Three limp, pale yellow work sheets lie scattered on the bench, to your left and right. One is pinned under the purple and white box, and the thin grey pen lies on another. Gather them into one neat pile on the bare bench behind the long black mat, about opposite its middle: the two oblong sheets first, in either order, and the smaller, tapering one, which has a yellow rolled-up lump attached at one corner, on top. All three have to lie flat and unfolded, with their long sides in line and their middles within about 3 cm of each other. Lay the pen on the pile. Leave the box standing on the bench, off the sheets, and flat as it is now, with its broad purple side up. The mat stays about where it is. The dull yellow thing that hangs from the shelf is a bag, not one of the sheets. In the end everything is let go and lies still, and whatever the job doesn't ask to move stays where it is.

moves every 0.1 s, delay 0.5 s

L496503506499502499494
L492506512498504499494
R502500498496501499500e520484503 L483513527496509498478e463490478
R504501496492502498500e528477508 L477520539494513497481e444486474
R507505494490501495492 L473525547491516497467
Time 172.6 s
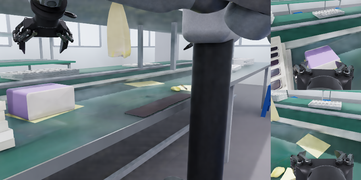C510 R568500580421557523526498596090e647483479 L435500402459557571586498551089e551479349

R506504494490501495492 L470528550491517496476
R504502496492501496492e530470514 L469526550491517497468
R502502497494500496500e544449515 L469526546491515498479
R505508493493499494495 L473523542492514498476e430483516
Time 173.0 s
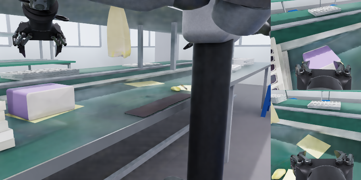C510 R568499580421557522528502596090e651480480 L430504410466561572590499543074e540477344

R506509492493499493500 L475520538492513499485e437484522
R505511490491498490490 L475518534492512500483
R503513488489498488492 L476517536493512499490
R496519485490496484484 L478514532494510500492
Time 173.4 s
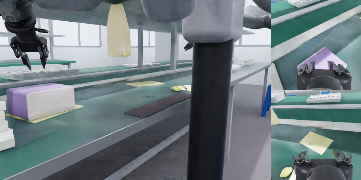C510 R569499579424562517531513594081e661470485 L418514431486571569598500521036e509472343

R489522483491495481488 L481511527495508500500
R475522480495495481482e481419579 L487508517497505500494e477491521
R467523479499496483488e468440575 L491505511498503500500e484489511
R461521478502497487484 L495504501
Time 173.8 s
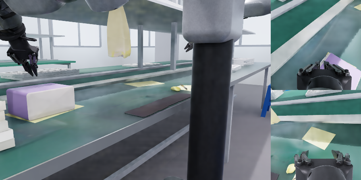C510 R570501576429570510533521592073e675444497 L409522447499579562600500501011e484467353

R458518481503499490490 L498501501
R453514484505500495485
R451513485507501497489
R448516470508497502482 Le496492495
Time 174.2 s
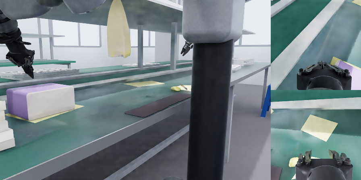C510 R563507574446584503538521590054e675413522 L402525457505582557600500491000e472466366

R444518456508491507487 Le496490494
R451523444506489508484 L499501497
R455524441505487509489
R457523437503486510489
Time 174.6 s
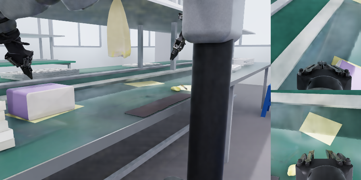C510 R548514570457590512543509590036e661409544 L401526458506583556600500490000e470464366

R459522438502486510494
R459522438502486509489
R458521440502486509493 Le496491495
R456519439500486510500 Le496490495
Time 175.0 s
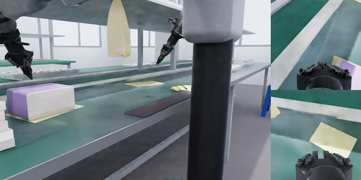C510 R526520557446582520535500594016e646415558 L401526458506583556599500490000e470462365

R456518441500487509500
R455518443500488508500
R453515442499487509500
R452513444499488508500
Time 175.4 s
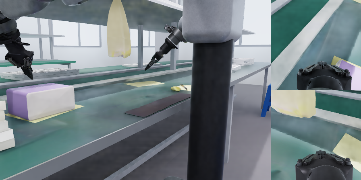C510 R507527536431571513517498598001e626425568 L402526458506583556599500490000e469462365

R451513446499489507500
R448510446499489508500
R448510448498490507500 Le497493496
R447509449498490506500 Le497493496
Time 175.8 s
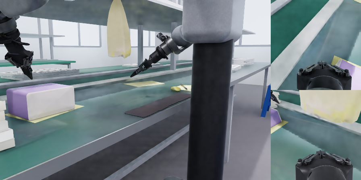C510 R489533514420560501500499600000e605439570 L401526458506583556599500490000e469460364

R446508450499491505500
R445508452499492504500
R444509452498493504500
R447509459499494503500
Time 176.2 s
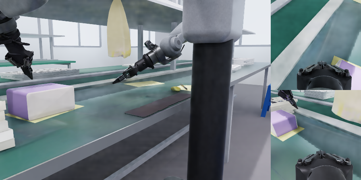C510 R469537494415551488485499599000e585452565 L402526458506583556599500490000e468459364

R451510463499495502500
R460509471
R468508477
R479507483
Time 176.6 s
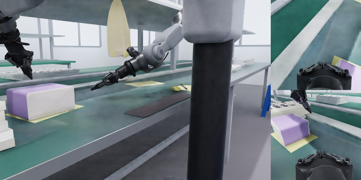C510 R448541476414546477473499596000e566460555 L401526458506583556599500490000e468458363

R486505489 Le498494497
R494503495 Le498494497
R498500497
hold
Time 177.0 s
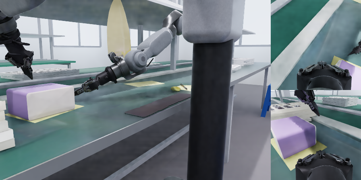C510 R430545464414543472468499595000e553466543 L402526458506583556599500490000e468458363

hold
hold
hold
hold
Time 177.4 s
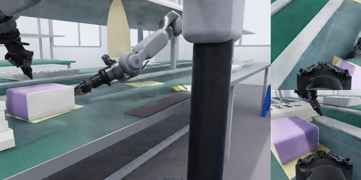C510 R425547461414543472468499595000e549467538 L401526458506583556599500490000e467457363

hold
hold
R498502499
R496504499
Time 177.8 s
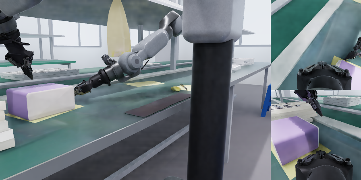C510 R425547461414543472468499595000e548467538 L402526458506583556599500490000e467457363

R496506498
R496506498
R497504498
R499503499e503504498
R500503500e504503500
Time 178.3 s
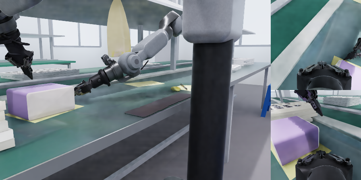C510 R425548461414543472468499595000e548468537 L402526458506583556599500490000e467456362

R501505501
R500503501
R500503501
R500503501
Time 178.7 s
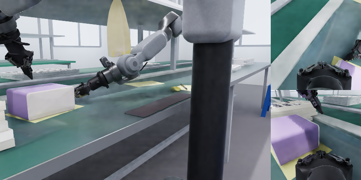C510 R423549460414543472468499595000e547469535 L402526458506583556599500490000e467456362

R501503501
R501504501
R501504501
R502504501
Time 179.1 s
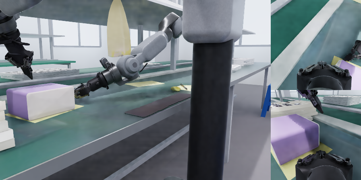C510 R423550460414543471468500595000e548470534 L402526458506583556599500490000e467456362

R502505501
R502505501
R502505501e502498504
R502505501e502498504
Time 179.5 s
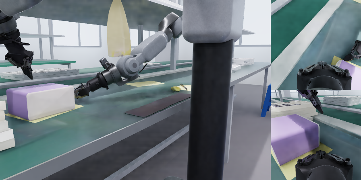C510 R423550460414543471468500595000e548470534 L402526458506583556599500490000e467456362

R503505501e502498504
R503506501e503498505
R503506501e503499505
R503506501 L500508499
R503506501 L500516498
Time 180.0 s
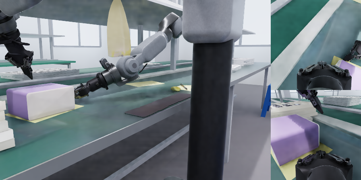C510 R422550460414542471468500595000e548470534 L402526458506583556599500490000e467457362

R503506501 L504527495
R503506501 L505532493
R503506501 L511524488
R503506501 L515512484
R503506501 L516503482
R503506501 L516500483
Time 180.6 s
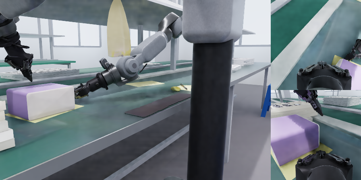C510 R422550460414542471468500595000e547470534 L401530457505582556599501490000e468457362

R503506502 L522502479
R503506502 L526502476
R504505501 L531502470
R504505501 L536501466e523479465
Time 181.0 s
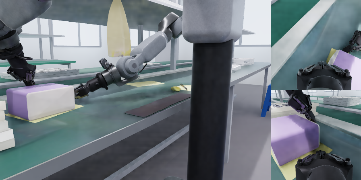C510 R422550460414542471468500595000e547470534 L405537452506583556600500490000e471458359

R503506501 L538502464e523474465
R503506502 L538502466
R503506501 L537502465
R503506501 L538502465
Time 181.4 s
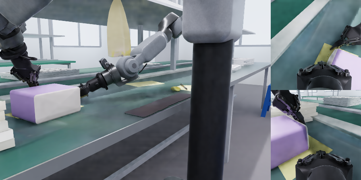C510 R422550460414542471468500595000e547470534 L413537443505582556600500491000e477453348

R503506501 L534502469
R503505501 L531503473
R503505501 L524505480e467436525
R503505502 L520508481496502498500e488475512
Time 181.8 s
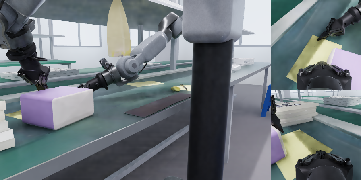C510 R422550460414542471468500595000e547470534 L427537429504582557600501491000e483438335

R503506502 L513505491
R503506501 L507503496
R503506501 L504502498
R503505502 L504502498
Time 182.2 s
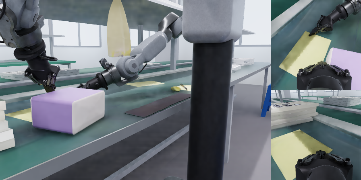C510 R422550460414542471468500595000e547470534 L436536419504582558600502491000e476409335

R503505502 L504502499
R503505501 L504502499
R503505501 L503502499
R503505502 L503502499
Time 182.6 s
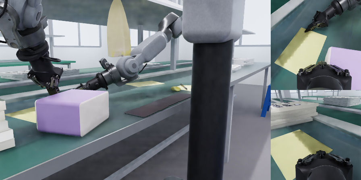C510 R422550460414542471468500595000e547470534 L440537416505583556600501490000e473403338

R503505502 L502501499
R503505501 L502501499
R504497502 L499501506500497499514
R505490502 L497500513499494500506
R515481509501498499514 L494498525499490500505
R524473515501497499506 L493496534500488500500
R535478526501497498500e531484540 L488494540500484501507
R544485531501496497500e538483540 L486493541499480501507e533571488
R553489536502496497500 L488491543501479501511e517552502
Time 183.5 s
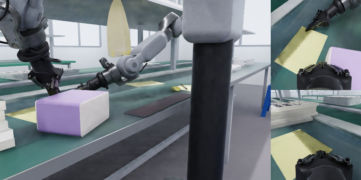C510 R423550460414543471468500595000e548469536 L439538417504584555600500493004e475407336

R556490539503496497505 L491493536499480502507
R559493539502496496506 L497498527499482500509
R558493540502496496506 L497496525500485500506
R558493541503495495506 L494498519498485501508e472490514
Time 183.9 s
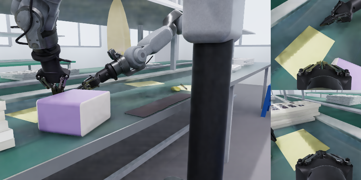C510 R435543465418547468463500593003e556463547 L438540427494587550599498515007e485426330

R558493541503494495500 L496500518497485500506
R556493543504493496505 L497501520497483499509
R557494543504492496500 L497501522498482499506
R556494544505491495506 L497502524498481500509
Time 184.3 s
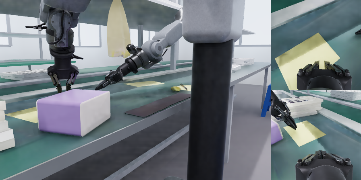C510 R459540477423552463456500590005e574453562 L436539439481588544590499543018e489444333

R554494545505490495500 L497504524498480499506
R553494546506488495507 L496507524499482498506
R552495547506486496505 L492511520499483499500e492525530
R550495548507484496507 L491509513500488500500e487508522
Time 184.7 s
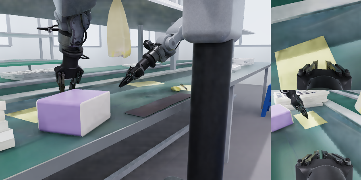C510 R484539491432559456446500584011e594439570 L436541446472590534577499564028e480446340

R550497549508483495505 L493508507499493500500
R548496549509481496508 L493504501499496500500
R548497549509480497506 L495500501e489490502
R546499547510480497508 L494498498e486484500
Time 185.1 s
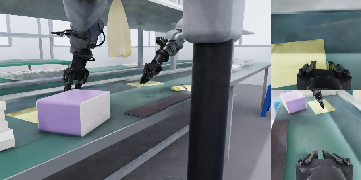C510 R508538505447568448430500572019e612426572 L437544455467592523557500582036e480461351

R546500546510480497505 L493498497
R539500538508482499506 L495498498
R535502534507485500500 L494498498
R533505529506487499500 L495498498e489487501
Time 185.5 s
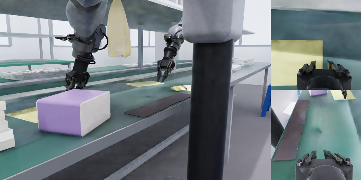C510 R532538523469577444412500548027e624419570 L436547459467592520550499587037e477463357

R532507528506489499500 L497499499e487485501
R527511523505491500500 L498499498
R524513518504494501500
R517510511502497500500
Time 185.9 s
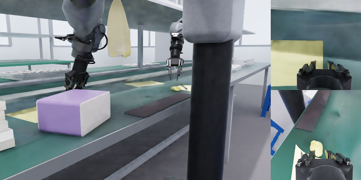C510 R551539539489584447402500521034e630416568 L436547458466592520550499587037e474460357

R512507507501498500500
R504503504 Le492490502
Le493491502
hold
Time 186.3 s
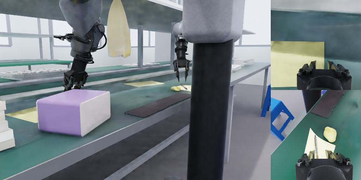C510 R563543549497588453400499505036e633416566 L435547458466592519549500587037e471457357

hold
hold
hold
hold
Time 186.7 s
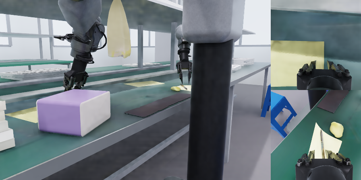C510 R568545552498589455400500503036e634416566 L435547458466592520549500587037e470456357

hold
hold
hold
R498501499 L500502501
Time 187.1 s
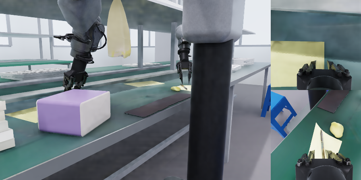C510 R568545552498589455400499502036e634416566 L435547458466592519549500587037e470455357

R497502499 L501504501500501500500
R496504499 L501505502500502500500
R497504499 L501505501
R498504498 L501505500e494495503
R498505498 L501505500e493493503
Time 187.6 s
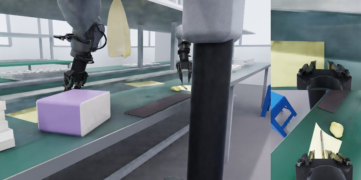C510 R567545552498589455400499502036e634416566 L435547458466592520549500587037e469455357

R498505498 L498504498
R498505498499500499500 L498504498
R499503498 L498505499
R501502498 L499506499
